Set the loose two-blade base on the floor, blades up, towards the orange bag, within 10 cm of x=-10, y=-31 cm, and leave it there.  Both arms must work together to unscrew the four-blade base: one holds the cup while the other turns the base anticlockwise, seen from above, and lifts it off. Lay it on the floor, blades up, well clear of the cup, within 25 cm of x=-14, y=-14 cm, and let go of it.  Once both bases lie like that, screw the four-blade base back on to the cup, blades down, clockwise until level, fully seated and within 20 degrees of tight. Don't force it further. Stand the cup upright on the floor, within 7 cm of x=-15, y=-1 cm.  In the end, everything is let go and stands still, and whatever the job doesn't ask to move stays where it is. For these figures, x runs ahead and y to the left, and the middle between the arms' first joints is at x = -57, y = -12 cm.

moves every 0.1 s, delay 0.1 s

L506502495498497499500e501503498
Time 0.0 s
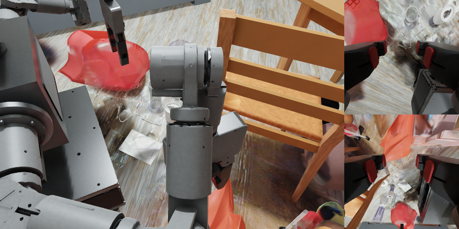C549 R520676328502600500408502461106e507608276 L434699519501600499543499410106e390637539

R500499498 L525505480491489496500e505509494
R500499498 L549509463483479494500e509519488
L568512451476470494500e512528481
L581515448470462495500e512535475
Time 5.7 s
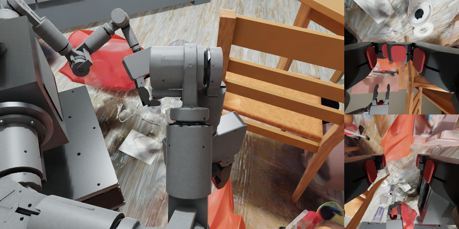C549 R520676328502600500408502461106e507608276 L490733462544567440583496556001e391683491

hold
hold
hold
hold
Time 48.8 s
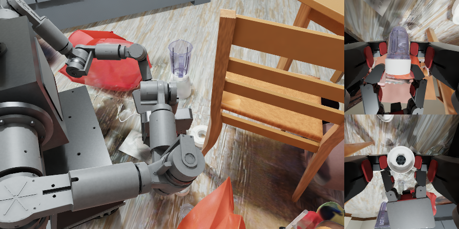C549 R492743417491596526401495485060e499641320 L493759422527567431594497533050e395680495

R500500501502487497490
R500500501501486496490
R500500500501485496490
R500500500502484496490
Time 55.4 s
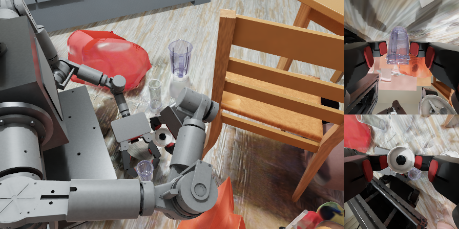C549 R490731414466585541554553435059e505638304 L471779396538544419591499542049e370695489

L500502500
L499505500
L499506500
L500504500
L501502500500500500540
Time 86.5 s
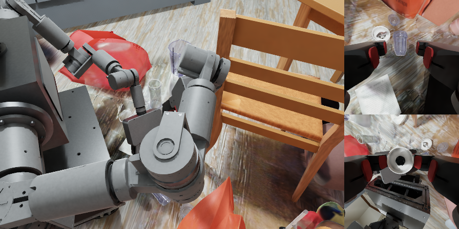C549 R500698397474592531529537412059e505600299 L483765387519582446424477439106e406674488

L499513496
L499513495e489515480
L499509496e487517478
L498510495
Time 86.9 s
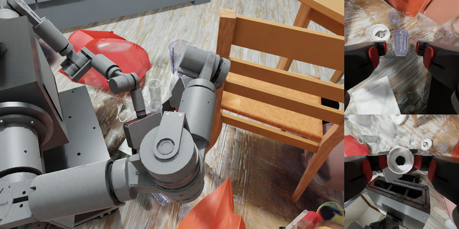C549 R500698397474592531529537412059e505600299 L483769385520582446424478439106e404677484

L498513495
L499510496
L500508496e493508485
L501509496e492508483
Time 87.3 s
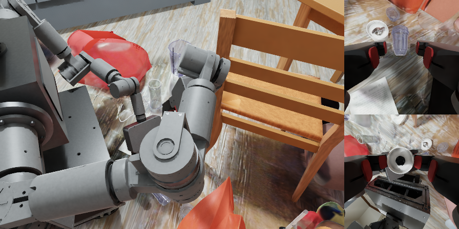C549 R500698397474592531529537412059e505600299 L482773384519582446424478439106e402679480

L500510495
L500506497
L501505498
Re500500501 L501503498e501500499
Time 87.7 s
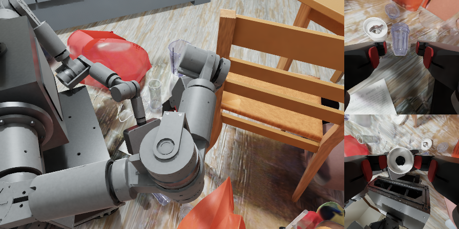C549 R500698397474592531529537412059e505600299 L482777383519582446424478439106e401681475

L501504498
L501506497
L501506497
L501504498
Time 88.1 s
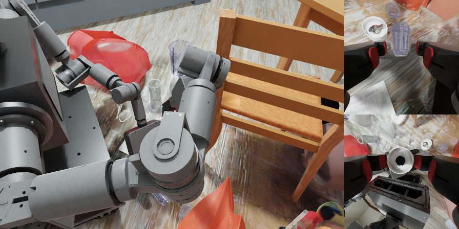C549 R500698397474592531529537412059e505600299 L483779382519582446424478439106e401681474

L501504498
L501504497
L501504497e498502493
L501503498e498502494
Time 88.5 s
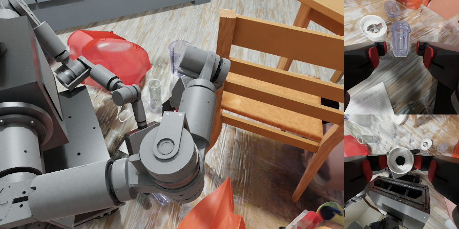C549 R500698397474592531529537412059e505600299 L483781381519582446424478439106e401680473

L500503498
L500503499
L501503499
L501503499
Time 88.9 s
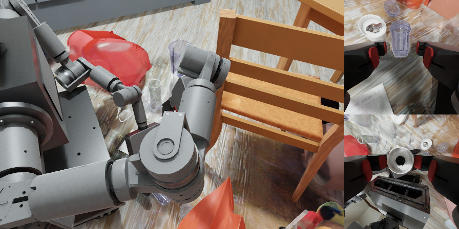C549 R500698397474592531529537412059e505600299 L483782381519582446424478439106e401680471

L500502499
L500501499
L501501499
L501502499
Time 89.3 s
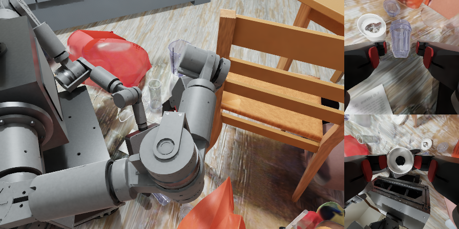C549 R500698397474592531529537412059e505600299 L483783380519582446424478439106e401680470

L501502499
L500502498
L500502498
L501502499
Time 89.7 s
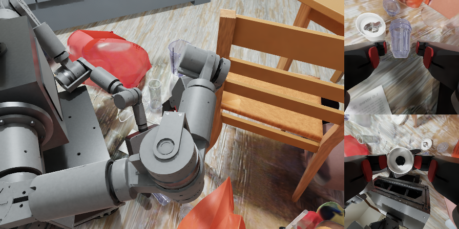C549 R500698397474592531529537412059e505600299 L483784380519582446424478439106e402680470

L501502499
L501502499
hold
L500500500500499500460
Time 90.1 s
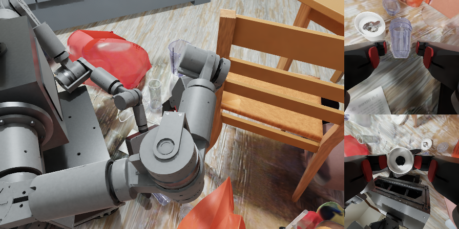C549 R500698397474592531529537412059e505600299 L484785379519582446424478439106e402680469

L500500500500499500460
L500500500500500500460
L500500500500500500460
L500500500500500500460
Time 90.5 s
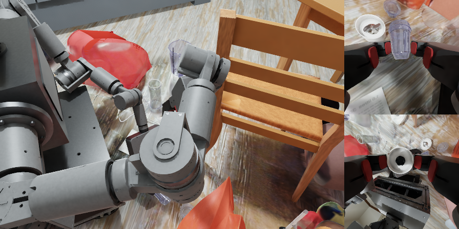C549 R500698397474592531529537412059e505600299 L484784379520582446424478439052e402680469

L500501500500500500461
L500500500500500500469
L500500500500500500470
L500500500500500500470
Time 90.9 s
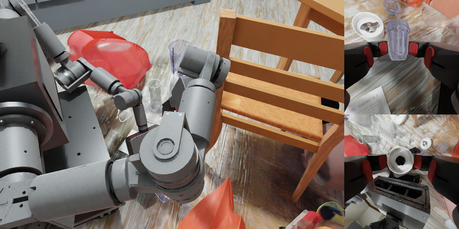C549 R500698397474592531529537412059e505600299 L484785379519582446424478439039e402680469

L500500500500500500470
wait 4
L498495500
L496490499
L497481499
L498474500
L500466507
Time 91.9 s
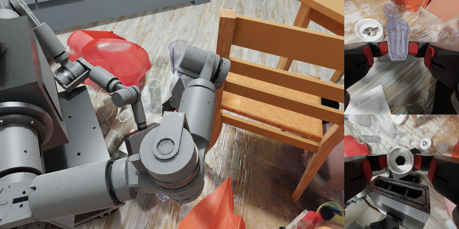C549 R500698397474592531529537412059e505600299 L483777378519582446424477439039e401680472

L501460514
L502463526
L502467534
L501476530
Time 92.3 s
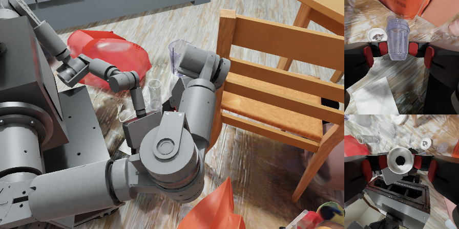C549 R500698397474592531529537412059e505600299 L483763386519582446424478439039e401680477

L501483520
L501492510
L500498503
hold
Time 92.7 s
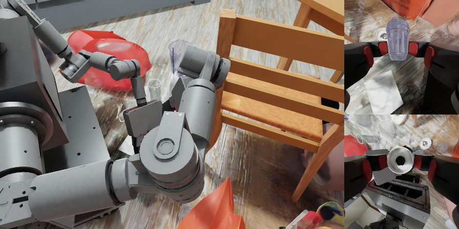C549 R500698397474592531529537412059e505600299 L484757393519582446424478439039e402679483

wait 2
R500500500500499499490 L501497501499500498490
R500500500500498499490 L502495502497500496490
R501500500501497499490 L503493505495499494490
R501500500501497499490 L504491507493499492490
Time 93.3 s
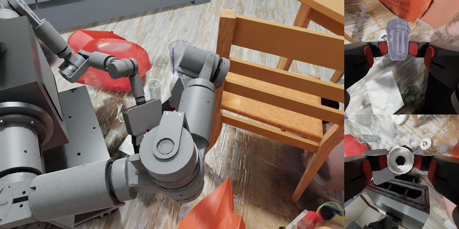C549 R500698398474592530530537412059e505600299 L484756394523580444423479439039e399681485

R500500500 L502493505495500495490
L502494505495500495490
R500500500500498499490 L503490505493500492490
L504490507492499491490
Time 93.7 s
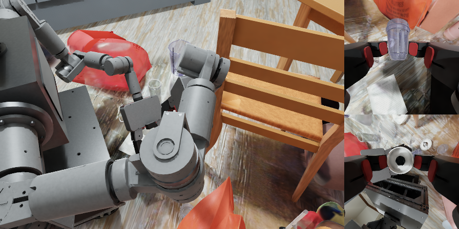C549 R500698398474592531533538413059e505600299 L486751396531571437421482441039e390686491

L501495505495499495490
R500500500501498500490 L502493504495500495490
L503490506494500493490
R500500500500498499490 L505489507493499491490
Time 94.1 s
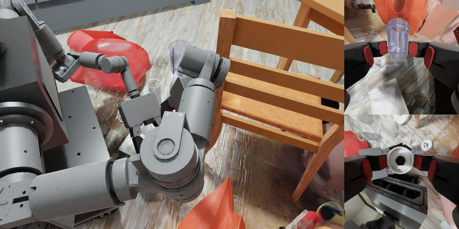C549 R500698398474592531535539414059e505600299 L488748398538562431420485442039e381689495

L502494504495499495490
R500500500501498500490 L502493504495500495490
L504489505493500492490
R500500500501498499490 L505489507492499491490
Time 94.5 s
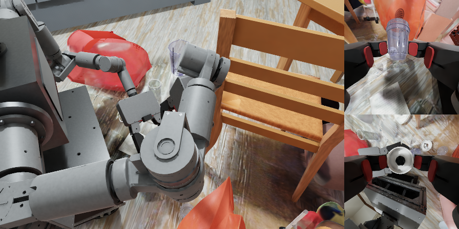C549 R500698398474592531536539415059e505600300 L489744400544552427419488443038e374691498

L501494504495499495490
L501494504495500495490
R500500500500498499490 L504490506493500493490
R500500500500497499490 L505487506492499492490
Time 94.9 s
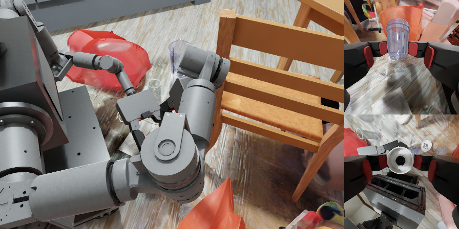C549 R500698398474592531538539416059e505600299 L490740402548541423418492444038e368692500

L502493503495499495490
L502493503495500495490
R500500500501498499490 L503491505494500493490
L504490505493499493490
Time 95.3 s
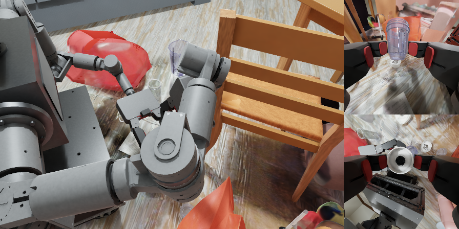C549 R500698398474592531540539417059e505600300 L492737405552530420417495444039e366693500

L503491503494500495490
R500500500500498500490 L502491503495500495490
L503491503495500495490
L503493503495500495490
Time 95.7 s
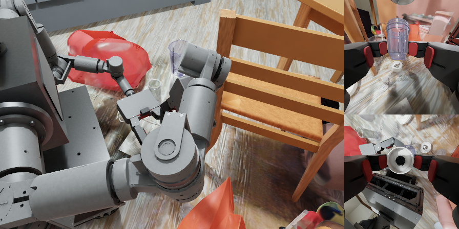C549 R501698398475592530541539418059e505600299 L493734407555518419417498444039e366694496

R500500500501499499490 L502493503496500496490
L502493502496500496490
L502494502496500496490
L502495502497500497490
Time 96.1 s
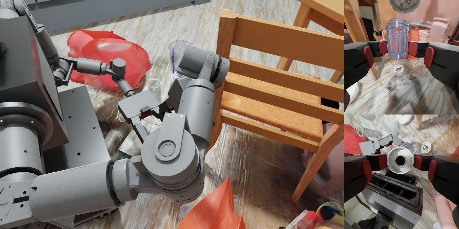C549 R500698398475592530542539418059e505600299 L494732408556510418417500444039e368694493

R500500500500498500490 L502495502498499498490
L502496501498499498490
L501497501498500498490
L501496501498500498490
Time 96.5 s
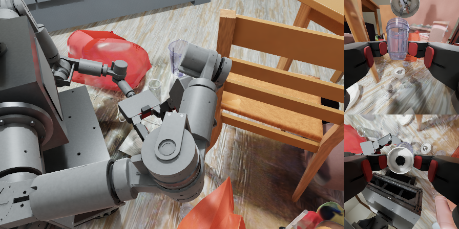C549 R501698398474592530543539419059e505600300 L494731408557506418418501443039e370694492

R500501500500499499490 L501496502498500497490
R500500500 L501497501
L501497501498500499490
L501497501498500498490
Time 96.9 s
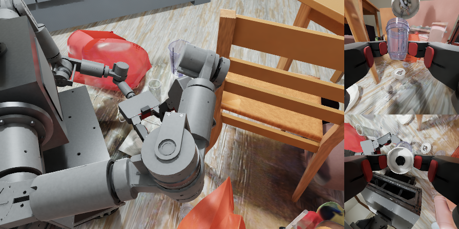C549 R500699397475592530544539419059e505600300 L495730409557503418418502443039e372693491

L501497501
R500500500501499500490 L501496501499500498490
L501498501
L501498501
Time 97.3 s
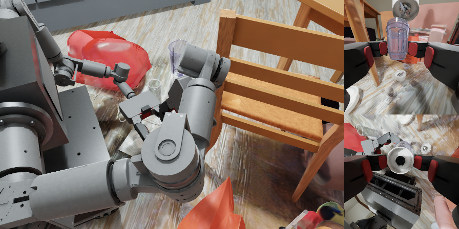C549 R501698398475592530545539420059e505600300 L495729410557500418418503443039e375693491

L501498501499500499490
R499500500500499499490 L501498501498500498490
L501497501
R500500500501498500490 L501496501498500499490
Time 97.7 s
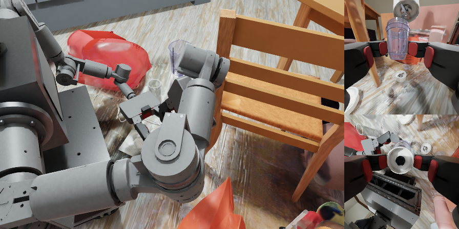C549 R500698397475592530546539420059e505600299 L495729410557498418418503443039e377692491

L501498501
hold
hold
hold
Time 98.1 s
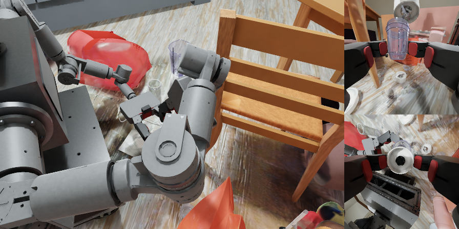C549 R500698398474592531546539421059e505601299 L495728410557496418418503443039e378691491

hold
R500500500499501500490 L497498498
R500500500499502501490 L494496496499500500490
L494497497
R500500500500502500490 L494499497
R500500500499503500490 L495498497499499500490
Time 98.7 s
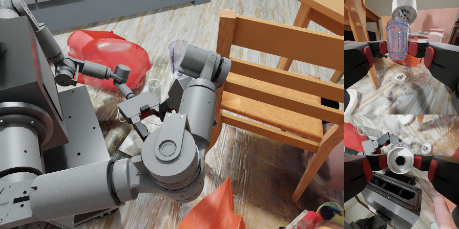C549 R500698398474592531545539420059e505600299 L494725409557495418418503443039e374693490

R500500500499503501490 L496498497
L495499497
L496499498
R500500500499502501490 L498498498
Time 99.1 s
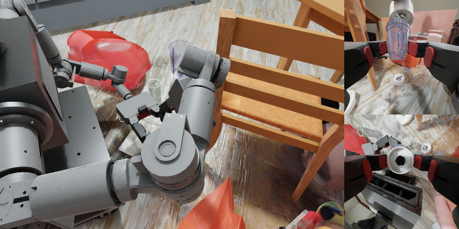C549 R501698397475592530543539419059e505600299 L492724408557494418418503442039e371694488

L498498498
L498498498
R500500500500502500490 L498498499
L499498499
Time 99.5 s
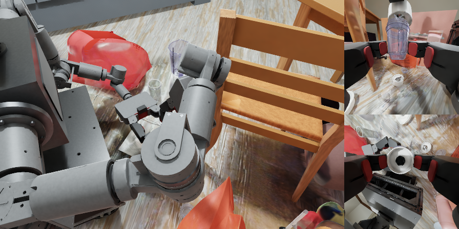C549 R500699398475592530541539417059e505600300 L491723407557494418418503442039e369695488

L499498499
R500500500499501501490 L499499499
L499499499
hold
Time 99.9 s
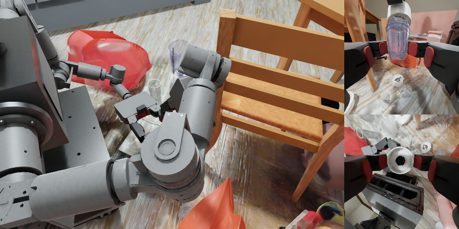C549 R501698398475592530540539417059e505600300 L491722407557494418418503442039e368695488

L500499499
R500500500500502500490 L500498499
L500498499
L500499500
